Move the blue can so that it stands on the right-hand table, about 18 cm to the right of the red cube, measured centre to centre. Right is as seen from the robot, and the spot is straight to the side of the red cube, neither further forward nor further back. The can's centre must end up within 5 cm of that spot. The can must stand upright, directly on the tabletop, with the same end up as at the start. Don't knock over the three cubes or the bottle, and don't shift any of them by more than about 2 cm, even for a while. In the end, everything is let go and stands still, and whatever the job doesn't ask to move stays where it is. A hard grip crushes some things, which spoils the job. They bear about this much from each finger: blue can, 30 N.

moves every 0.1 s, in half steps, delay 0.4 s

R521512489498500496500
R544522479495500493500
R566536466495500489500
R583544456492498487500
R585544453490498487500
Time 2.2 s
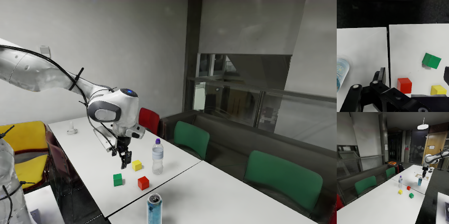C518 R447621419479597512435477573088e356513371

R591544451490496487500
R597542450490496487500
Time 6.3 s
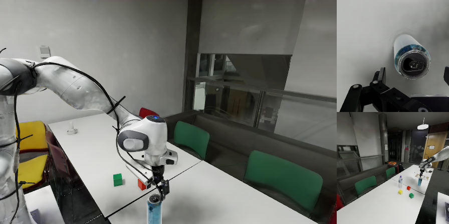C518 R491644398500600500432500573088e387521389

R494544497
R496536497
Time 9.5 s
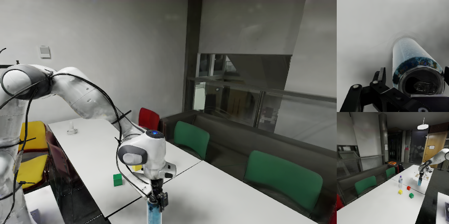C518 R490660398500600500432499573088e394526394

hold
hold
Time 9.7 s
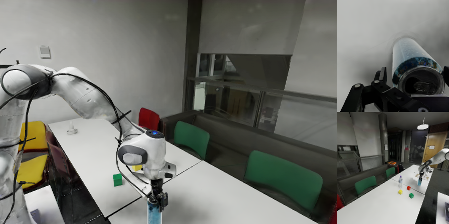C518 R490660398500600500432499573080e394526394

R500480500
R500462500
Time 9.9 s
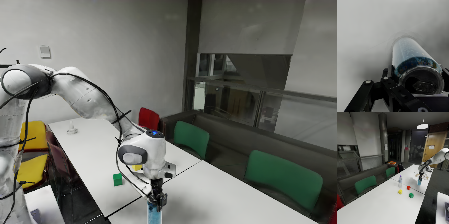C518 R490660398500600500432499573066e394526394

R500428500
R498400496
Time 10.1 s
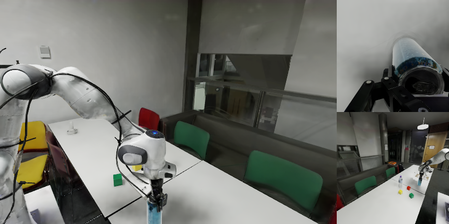C518 R490659398500600500432499573066e393525394

R497414494
R497440492
R497470492494504503500
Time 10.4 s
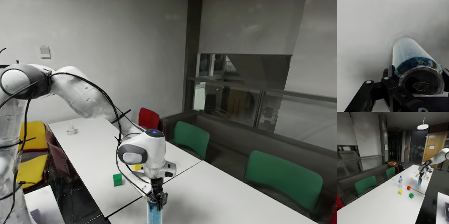C518 R490658398500600501432499573066e392525393

R499494492492504503500
R499504492492504503500
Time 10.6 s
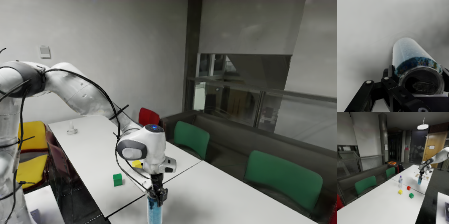C518 R490652399501600502431499572066e390523391

R499504492492504503500
R501504494494504503500
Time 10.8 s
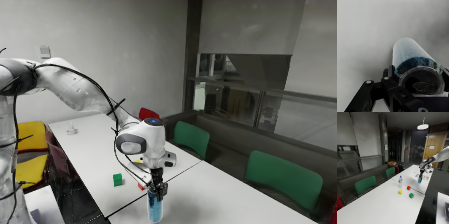C518 R490646399501600504431498572066e387521389

R502504496
R504502498
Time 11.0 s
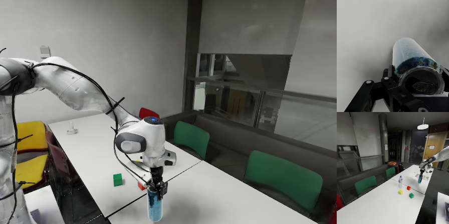C518 R490645399501600503431498572066e386521389

R506500497
R506498499
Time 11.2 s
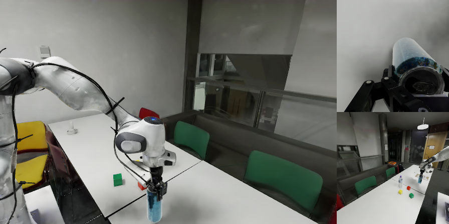C518 R489646398501600502432499573066e386521389

R506498499
R506498501
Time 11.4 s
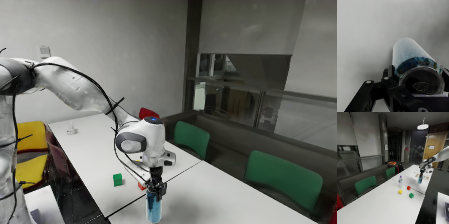C518 R489646398500600501432499574066e386521389

R504498502
hold
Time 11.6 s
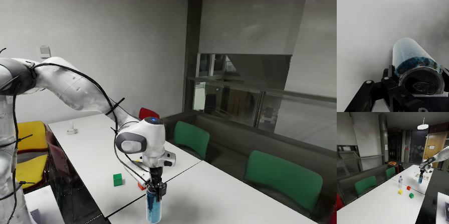C518 R489646398500600501433500574066e386521389

hold
hold
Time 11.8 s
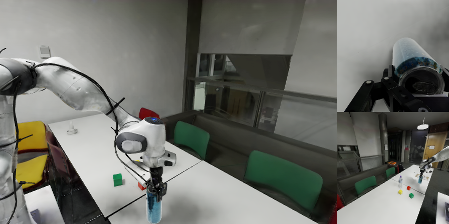C518 R489646398500600500433500574066e386521389

hold
R504482516
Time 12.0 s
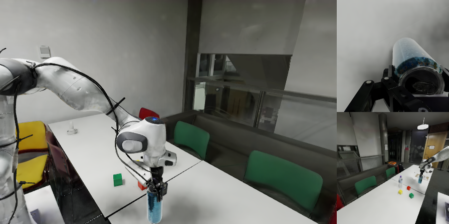C518 R490646398500600500433500574066e387521390

R508464529
R517452554
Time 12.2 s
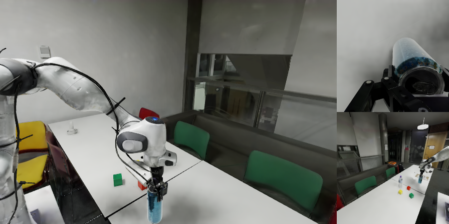C518 R490646398500600500433500574066e387521390

R521448574
R519454572
R522472578
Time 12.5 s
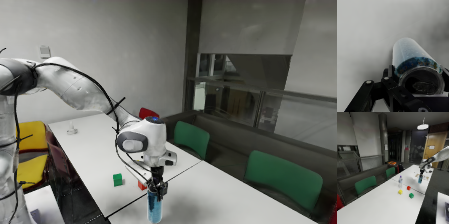C518 R490645398500600500433500574066e387521390

R524490580
R525502570
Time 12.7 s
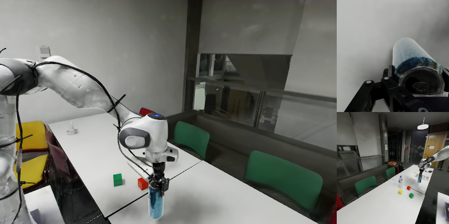C518 R492642402500600500433500574066e386521390

R527528571
R527546571
